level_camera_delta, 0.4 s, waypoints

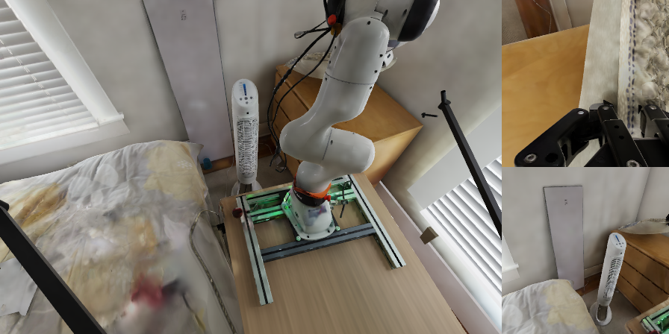R 446 615 1035, -35 77 54, -1 -58 81, 23. Camera 958, 0 81 58, 100 0 0

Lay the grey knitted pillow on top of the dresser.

R493599456529498497478
